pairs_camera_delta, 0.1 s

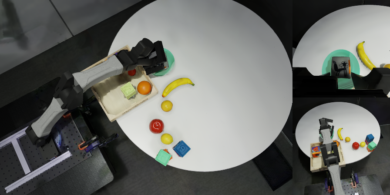R 39 -173 1095, 66 -11 74, 24 97 -7, 74. Camera 1123, -1 -24 -97

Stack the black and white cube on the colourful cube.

position x=+1 y=+1 z=+9 rotation rx=+0.1 ry=+0.3 rz=-0.3 grip=+1
